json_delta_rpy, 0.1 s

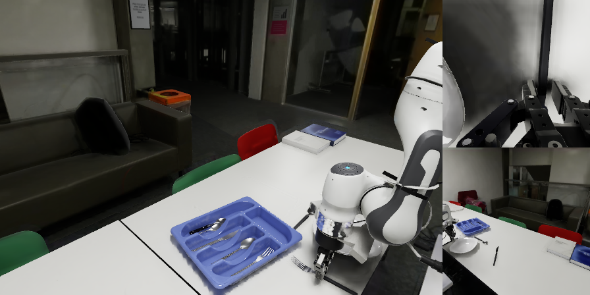R 381 142 19, 1 0 -100, -9 100 0, 24. Camera 205 782 668, 61 -68 -41, -73 -68 3

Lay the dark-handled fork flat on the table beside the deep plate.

{"arm": {"position": {"x": -0.1, "y": 0.0, "z": 19.0}}}
